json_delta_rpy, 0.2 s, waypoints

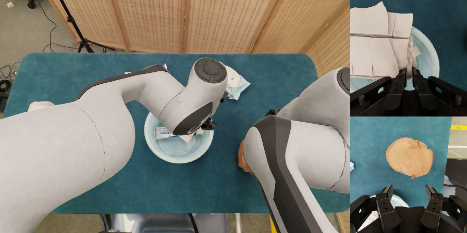R 388 -261 274, 0 -1 -100, -100 -7 0, 59. L 478 -75 153, -1 0 -100, -52 -85 1, 10. Camera 229 -11 849, 36 1 -93, 6 -100 1

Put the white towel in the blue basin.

{"left": {"position": {"x": -5.5, "y": -11.2, "z": -28.5}, "rotation": {"roll": 0.0, "pitch": -0.2, "yaw": 0.1}, "grip": 0.00}}
